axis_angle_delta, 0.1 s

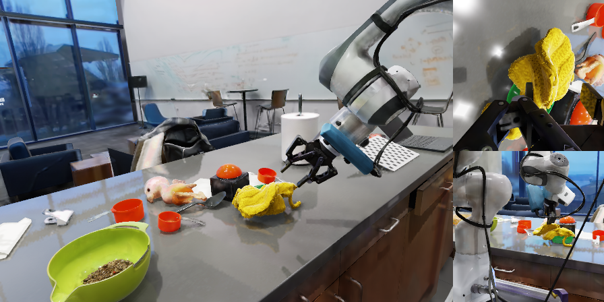R 436 -85 138, 60 36 -71, 56 45 70, 56. Camera 25 483 404, 74 -62 -26, -65 -75 -6

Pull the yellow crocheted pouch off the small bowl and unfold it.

position: 0.9 -0.9 -0.1; rotation: 0.30 -0.66 -0.68 2.2; gripper: 5.6
